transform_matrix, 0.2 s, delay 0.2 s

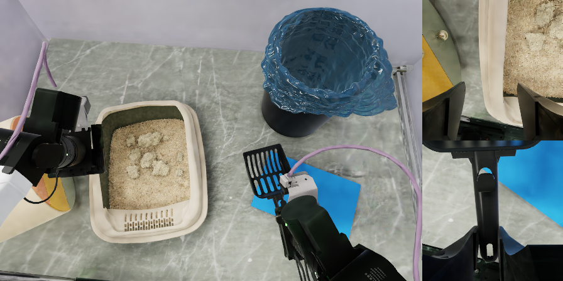R 195 -169 129, 44 14 -89, 33 -94 1, 22. L 300 289 149, 31 15 -94, 19 -98 -9, 60. Camera 156 -5 770, 34 3 -94, 8 -100 0
right matrix: 0.834 0.329 0.443 0.195 0.296 -0.944 0.144 -0.169 0.465 0.011 -0.885 0.129; gripper: 0.022
left matrix: 0.930 0.192 0.313 0.300 0.153 -0.977 0.146 0.289 0.334 -0.089 -0.939 0.149; gripper: 0.060

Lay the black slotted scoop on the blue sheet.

right matrix: 0.822 0.316 0.475 0.211 0.275 -0.949 0.154 -0.214 0.499 0.004 -0.867 0.100; gripper: 0.000
left matrix: 0.931 0.192 0.311 0.300 0.152 -0.977 0.148 0.290 0.332 -0.090 -0.939 0.148
